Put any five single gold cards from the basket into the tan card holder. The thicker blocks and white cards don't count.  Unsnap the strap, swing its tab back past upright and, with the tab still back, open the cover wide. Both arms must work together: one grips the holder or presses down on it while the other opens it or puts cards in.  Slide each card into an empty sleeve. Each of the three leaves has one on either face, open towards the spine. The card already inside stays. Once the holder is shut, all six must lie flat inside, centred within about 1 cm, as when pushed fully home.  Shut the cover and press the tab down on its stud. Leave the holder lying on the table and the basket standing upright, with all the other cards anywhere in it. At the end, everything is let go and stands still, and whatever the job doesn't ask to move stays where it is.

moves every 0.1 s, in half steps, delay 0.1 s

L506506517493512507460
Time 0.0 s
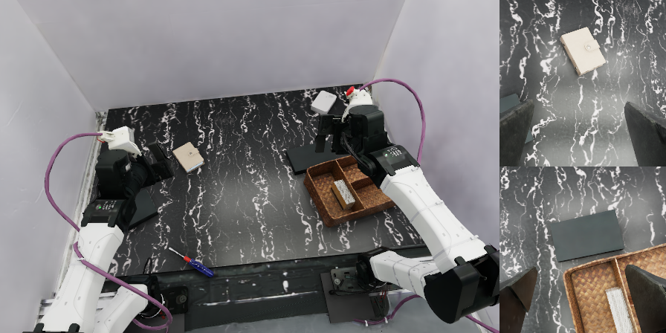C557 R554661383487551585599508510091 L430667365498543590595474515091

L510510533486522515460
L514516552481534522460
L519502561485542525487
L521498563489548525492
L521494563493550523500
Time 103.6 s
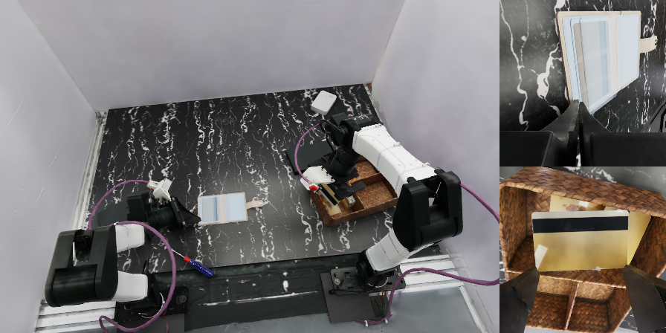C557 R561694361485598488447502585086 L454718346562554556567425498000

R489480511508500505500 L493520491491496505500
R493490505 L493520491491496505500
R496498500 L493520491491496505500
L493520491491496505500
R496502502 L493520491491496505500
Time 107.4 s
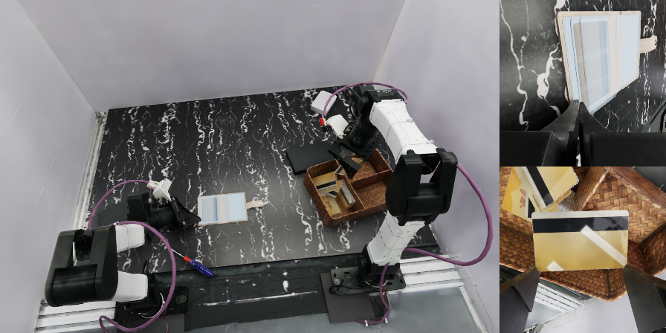C557 R577689376490599502568505574086 L454718346562554556567425498000

R544506519495552487500 L493518491491496505500
R545506513493552487500 L493518491491496505500
R545506511493552487500 L493518491491496505500
R545504511493552487500 L493518491491496505500
R545510513493552487500 L493518491491496505500
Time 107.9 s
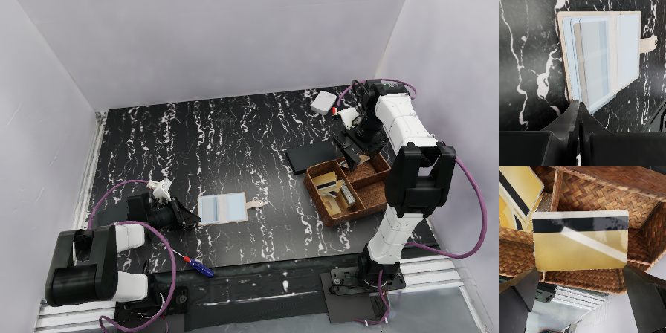C557 R581689380493600503585504552086 L454718346562554556567425498000

R543516511493552487500 L493518491491496505500
R542534507493538489500 L493518491491496505500
R538548504493526489500 L493518491491496505500
R534562506497514492500 L493518491491496505500
R533578508497510492500 L493518491491496505500
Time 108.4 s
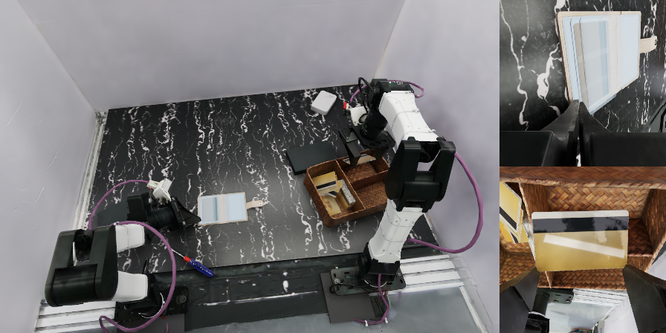C557 R584691382495600502594504535086 L454718346562554556567425498000

R534586506497508492500 L493518491491496505500
R533580510499506492500 L493518491491496505500
R531564511501506490500 L493518491491496505500
R527554509501504490500 L493518491491496505500
R525548507501504490500 L493518491491496505500
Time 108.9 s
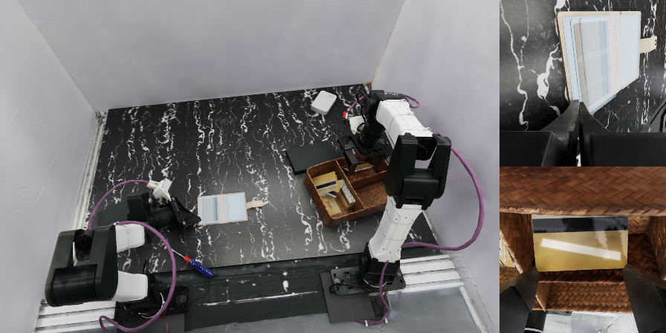C557 R586702382495600501594504533086 L454718346562554556567425498000

R524550501499504492500 L493518491491496505500
R524544499497504492500 L493518491491496505500
R522540498497504492500 L493518491491496505500
R522538498499504492500 L493518489491498505500
R523540494497504492500 L493518491491496505500
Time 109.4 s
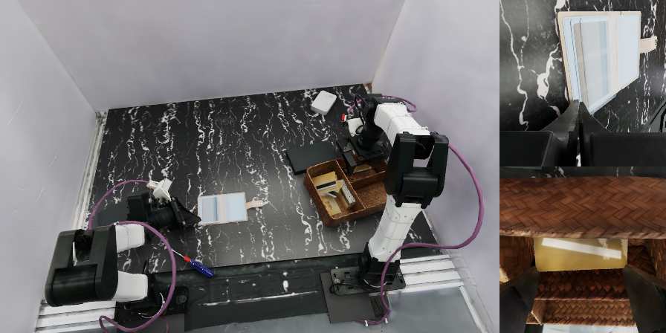C557 R586706383495600502594504533086 L454718346562554556567425498000

R523542492497504492500 L493518491491496505500
R523540494497504492500 L493518491491496505500
R523534494497504492500 L493518491491498505500
R523530494497504492500 L493518491491496505500
R523526494497504492500 L493518491491496505500
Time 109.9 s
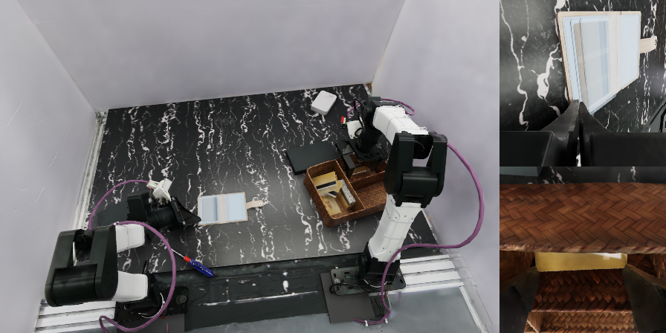C557 R586708383495600502594504533086 L454718346562554556567425498000

R523524492497504492500 L493518491491496505500
R523524492495504491500 L493518491491498505500
R523524490495504491500 L493518491491498505500
R519520492495504493500 L493518491491496505500
R515512494497502494500 L493518491491496505500
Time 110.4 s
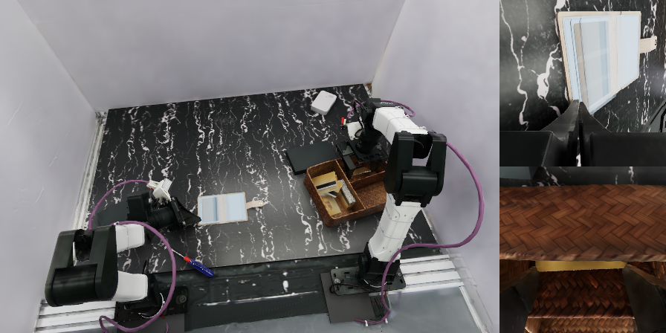C557 R587711383497600501595503533086 L454718346562554556567425498000

R508504499 L493518491491496505500
L493518491491498505500
L493518491491498505500
L493518491491496505500
L493518491491496505500
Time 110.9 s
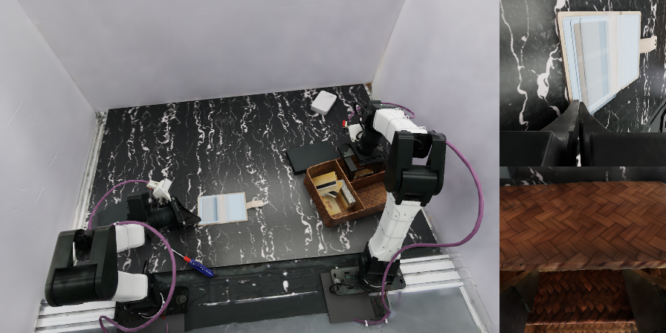C557 R589712383499600501595500532086 L454718346562554556567425498000

L493518491491496505500
L493518489491498505500
L493518491491498505500
L493518489491496505500
R498498500500500502514 L493518491491498505500
R498498500500500500506 L493518491491496505500
R498498500500500500505 L493518491491498505500
L493518491491498505500
L493518491491498505500
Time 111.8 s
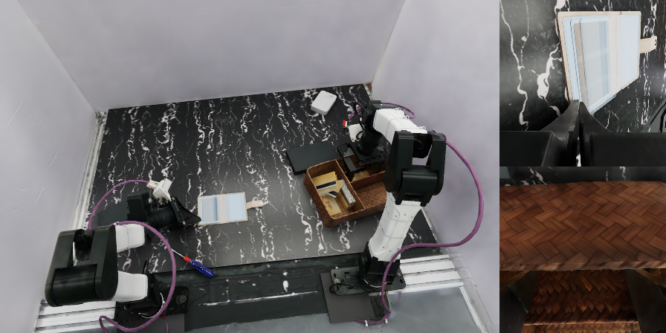C557 R589712383499600501595500532090 L454718346562554556567425498000

L493518489491496505500
R500464498 L493518491491498505500
R500428498 L493518489491498505500
R500394500 L493518491491496505500
R501370506 L493518491491498505500
R500396502 L493518489491498505500
R499430490 L493518489491498505500
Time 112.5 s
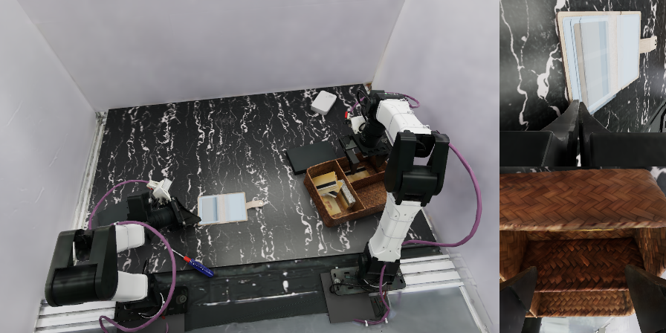C557 R589701384499600500595500532090 L454718346562554556567425498000

R500462484 L493518489491498505500
R499474488 L493518491491498505500
R500476496 L493518489491496505500
R502476500 L493518489491498505500
R502478504506500501500 L493518489491498505500
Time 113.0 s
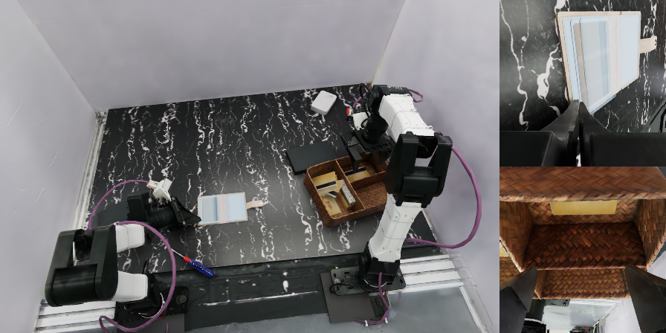C557 R589697382499600497595502532090 L454718346562554556567425498000

R501478506508500501500 L493520489491498505500
R501486506 L493518489491496505500
R502494502 L493518489491498505500
L493518489491498505500
R500506502 L493518489491498505500
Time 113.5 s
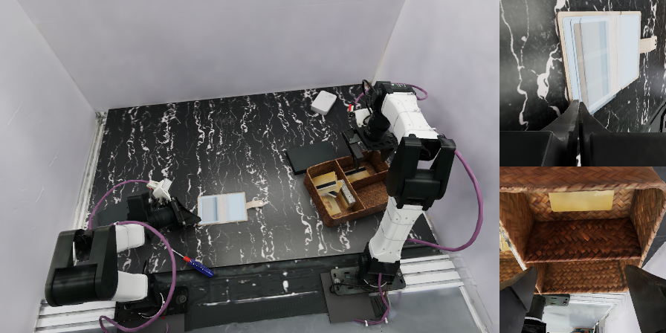C557 R589694382499600501595500531090 L454718346562554556567425498000

R498506502 L493518489491496505500
R498506502 L493518491491496505500
R498506502 L493518489491496505500
R498506502 L493518489491498505500
R498506502 L493518491491498505500
R498506502 L493518491491498505500
R498504502 L493518489491498505500
R469504507503500506460 L493518491491498505500
R439504509509500513460 L493518491491496505500
R439502509509500513460 L493518491491496507500
R419502509512502517470 L493518489491498505500
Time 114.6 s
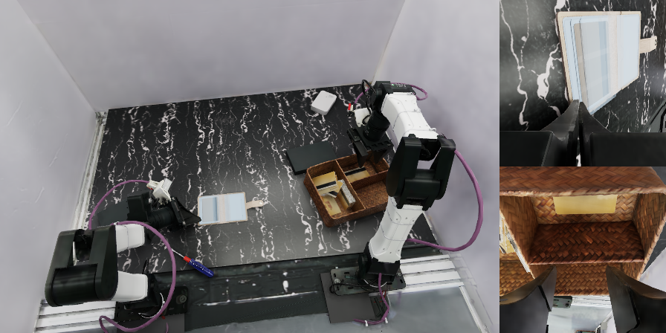C557 R587694383497600503595502531050 L454718346562554556567425498000

R413498506514504518474 L493518489491496505500
R423494506514504516486 L493518489491498505500
R427498506515504514500 L493518489491498505500
R437504507511504511500 L493518489491496505500
R443510504509506509500 L493518489491498505500
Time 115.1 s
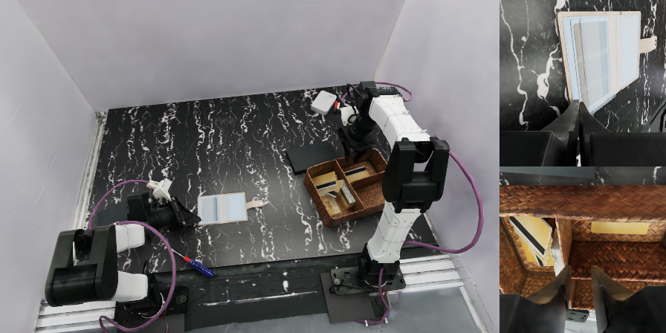C557 R574694385489599509594508532022 L454718346562554556567425498000

R453510503507504507500 L493518491491496505500
R460510502505504507500 L493518489491498505500
R468508500506504505500 L493518489491498505500
R470508499506504503500 L493518489491498505500
R470508497 L493518489491498505500
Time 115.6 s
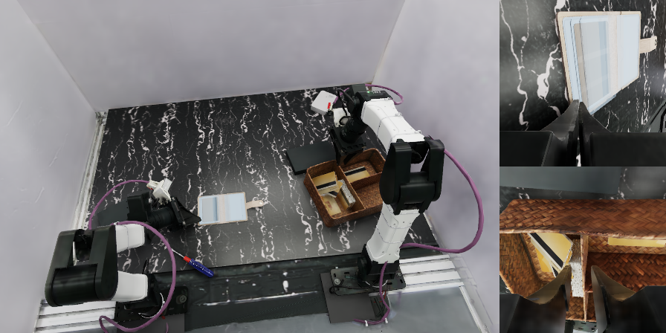C557 R568697386486598511594510531022 L454718346562554556567425498000

R470508497 L493518489491498505500
R472506499 L493518489491498505500
R476506499 L493518489491498505500
R480504498 L493518489491498505500
R486502496 L493518489491496505500
